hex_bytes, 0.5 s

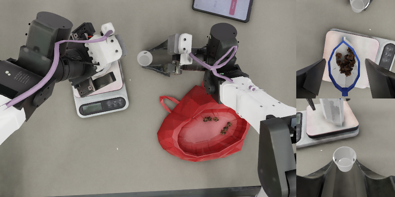R 56 681 118, -99 15 6, 6 -1 100, 34. L -71 630 97, 58 77 26, 41 0 -91, 79. Camera 706, 9 100 2, 100 -9 0

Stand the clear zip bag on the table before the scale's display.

7F68017F980280180B65F800800800800800800255
